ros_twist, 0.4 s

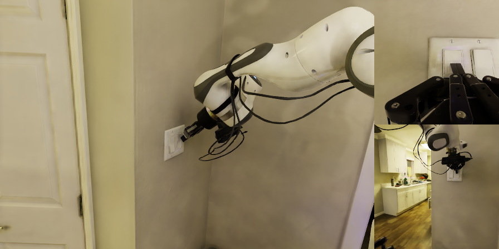R 679 -26 348, 67 24 -71, -35 94 -2, 0. Camera -30 486 642, 78 -57 -27, -58 -81 5

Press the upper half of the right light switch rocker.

twist: {linear: {x: 0.018, y: 0.006, z: -0.001}, angular: {x: 0.00, y: 0.00, z: 0.00}}
gripper: {position: 0.000}
